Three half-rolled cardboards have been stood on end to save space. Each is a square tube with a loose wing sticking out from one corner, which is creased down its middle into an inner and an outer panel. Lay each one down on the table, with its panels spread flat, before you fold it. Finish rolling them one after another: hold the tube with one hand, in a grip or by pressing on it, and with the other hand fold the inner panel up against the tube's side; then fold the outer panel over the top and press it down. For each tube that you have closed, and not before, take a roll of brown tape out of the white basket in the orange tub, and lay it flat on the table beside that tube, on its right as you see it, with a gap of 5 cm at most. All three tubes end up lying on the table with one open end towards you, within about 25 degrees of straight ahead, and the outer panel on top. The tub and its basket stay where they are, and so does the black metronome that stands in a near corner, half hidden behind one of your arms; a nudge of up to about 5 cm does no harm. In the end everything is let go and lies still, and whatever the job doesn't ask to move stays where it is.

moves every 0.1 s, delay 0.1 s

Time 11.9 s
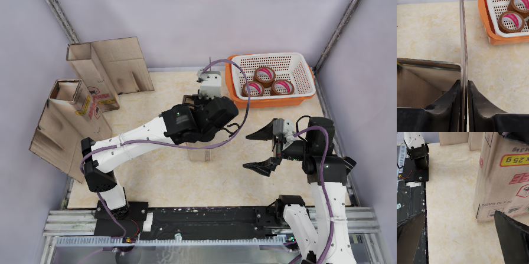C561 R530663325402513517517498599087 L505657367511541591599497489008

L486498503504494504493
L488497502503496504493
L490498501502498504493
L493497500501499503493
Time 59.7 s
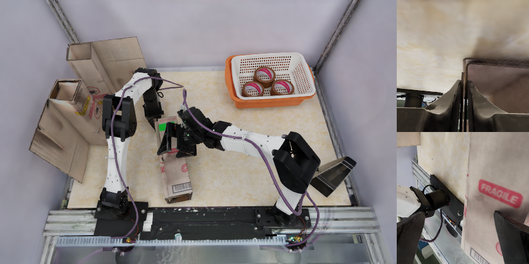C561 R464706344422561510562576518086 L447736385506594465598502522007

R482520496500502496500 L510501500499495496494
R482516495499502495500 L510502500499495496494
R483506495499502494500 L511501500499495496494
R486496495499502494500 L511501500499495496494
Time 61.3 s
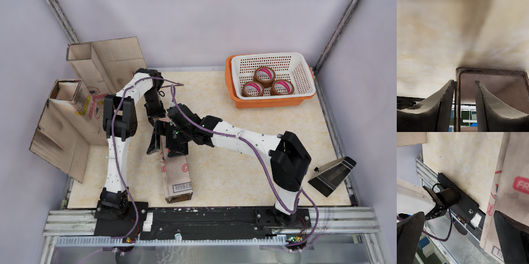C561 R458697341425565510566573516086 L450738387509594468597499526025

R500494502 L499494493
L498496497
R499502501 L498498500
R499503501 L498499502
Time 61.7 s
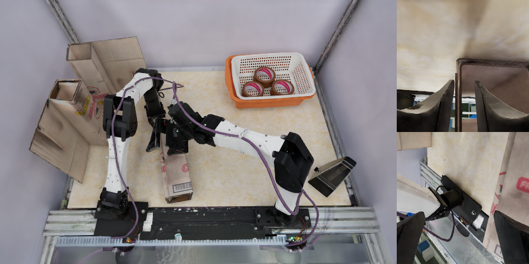C561 R458695342424564512565574517086 L450737385510593465596499526025

R499503501 L498499502
R499503500 L499499502
R499503500 L499499502
R499503500
R499503500 L499499502
R499503500
R499503500
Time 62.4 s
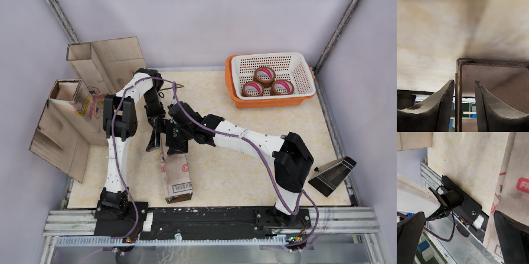C561 R458695342424564512565574517086 L450737385510593465597499526025

R500503500
R500504500
R500504500
R500504499
R501504499
R501504500
R512504501504494498500 L499498507505500501500
R522504503508488497500 L497496514509500502500
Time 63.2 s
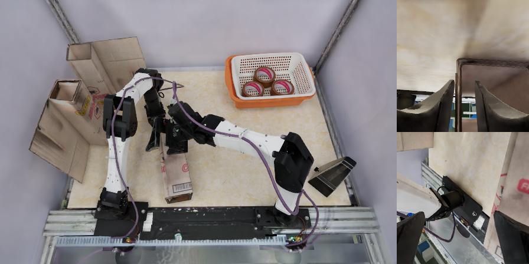C561 R458695342424564512565574518086 L450737385510593465597499526025

R540506505516478497500 L494491525517500504500
R554505506523470498500 L491486534523500506500
R566508503530462500500 L488476537528500508500
R568510499535456502500 L485468537531500509500
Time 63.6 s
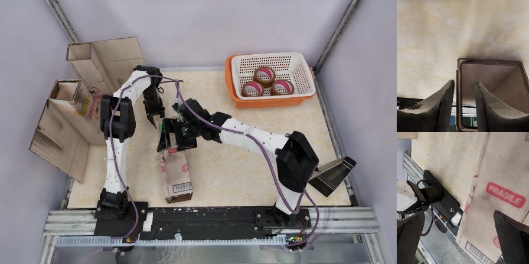C561 R469700346425566508563568536086 L449732391508597479597498524025

R563520495539453505500 L481456530531501509500
R556529493541451507500 L477446525530501509500
R539536492543450510500 L473437519529503508507
R524536493544450513500 L469432516528505507507
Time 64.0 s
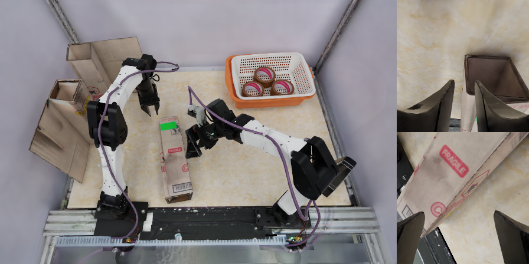C561 R490710347424564499542551575086 L444715399501600509597497522026

R500532494543452516500 L465432513527506506508
R484530495540455517500 L459433514527506506500
R468527496532464516500 L456433516528506506505
R461527495524471513500 L456432518529506506500
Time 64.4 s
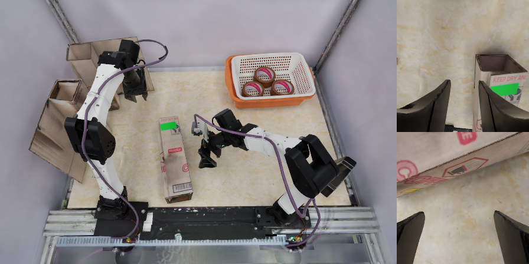C561 R493722345420559489503521598086 L435690399499593536599495516035

R458518491515480510500 L456430521531506506505
R458509493510486508500 L455427523533506507500
R457499500506492507500 L453427525533506507505
R454492508504495506500 L452427526533506508500
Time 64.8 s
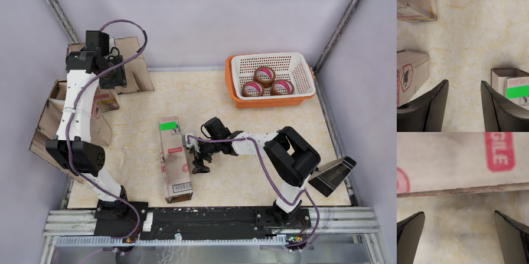C561 R483732342420557482483507598086 L420668400495580559599497512040

R453488515503498504500 L449431530533505508505
R455490516 L446435533532504509500
R463493513 L440446538530502508500
R470496510 L436452543528501507500
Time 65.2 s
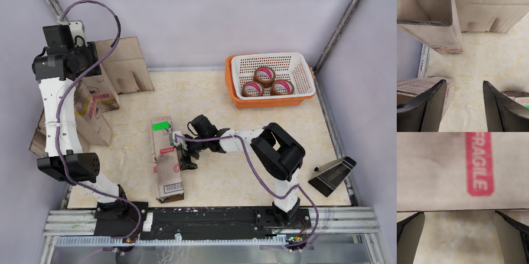C561 R470730346418554482480502598086 L402648402489561578599502513045

R481497504 L436467546525500505500
R489498500 L438479550521499503500
R495498496497499499500 L449496550516500500500
R496499495497499499500 L457506548512501498500
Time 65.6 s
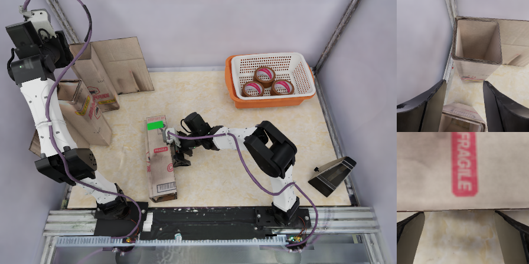C561 R465729349417554483481501598086 L381639407481545587598503520045

R496499495497499499500 L474505538509502499500
R496499495497499499500 L486499529508503499500
R497499495497499499500 L495495523508503500500
R498500496 L496494521507502500500
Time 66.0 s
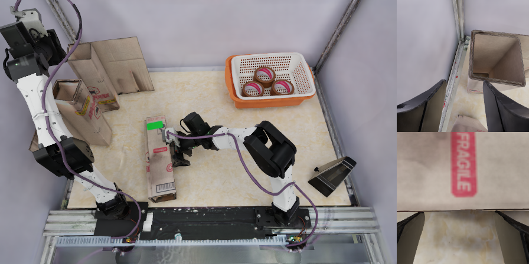C561 R464729349417554483481502598086 L374641413481543588598501520045

R500501497 L495496520507502500500
R501501498 L495498519506502500500
R501501498 L495498517505501500500
L496500513504501500500
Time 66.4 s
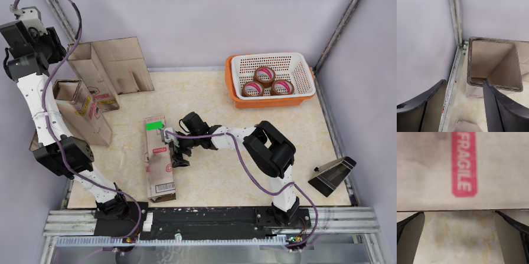C561 R464729349418554482481504598086 L374640416483539590598500519045

L497499508
L498496503
L499498500
L499501498
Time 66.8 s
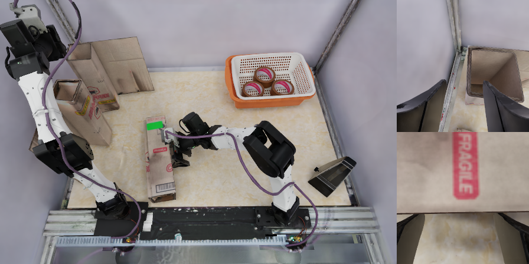C561 R464729348418554482481504598086 L373640418483536592598500518045

L500502498
L500503497
L500503498
L500502498
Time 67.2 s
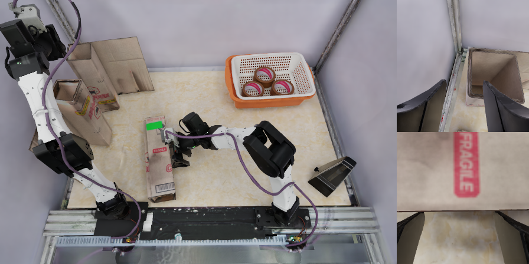C561 R464729348418554481480504598086 L373640418483536592598500518045

L501501498
L501500498
L501500498
L501500498
L501500498
L501500498
L500500498
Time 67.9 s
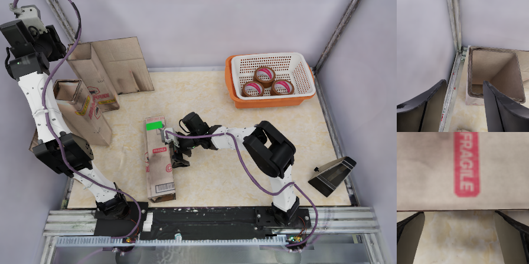C561 R464729348418554481480504598086 L373640418483537592598500518045

hold
L500498499
hold
R506497500 L501505506
R512494499 L501512513500502500500
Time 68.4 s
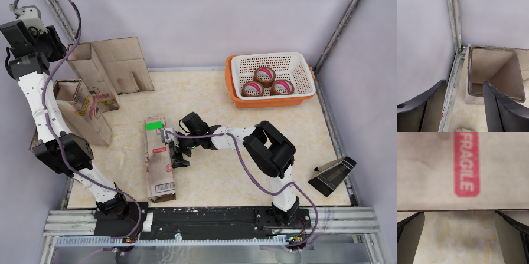C561 R464729348418554481480504598086 L373641418483537591598499518045

R522489487501502497500 L501522522500503501490
R531484473502503494500 L500527530501504501490
R538476456505506490500 L499530535502504501489
R538472446508509487500 L500533539502504501500
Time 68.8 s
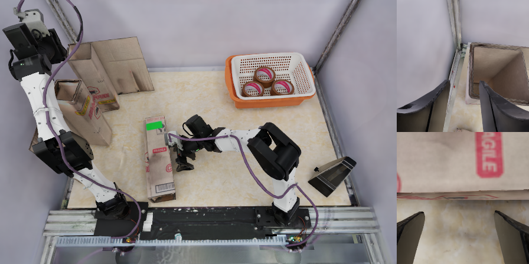C561 R470729343420557481481506598086 L372646420484539591598499518035

R537479432508510483500 L501529535502504501500
R538489427506512479500 L501523531502503501500
R538498428506514476500 L501512523503502502500
R536502430506516475500 L502505518503502502500
